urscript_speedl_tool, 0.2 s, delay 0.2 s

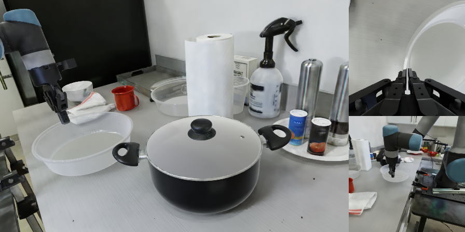R -360 291 650, 17 97 -15, 72 -23 -65, 3. Camera 392, -4 44 90, 100 9 0

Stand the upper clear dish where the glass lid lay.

speedl(in_tool([0.004, -0.008, 0.024, -0.01, 0.03, -0.01]), a=5)
rq_move(166)
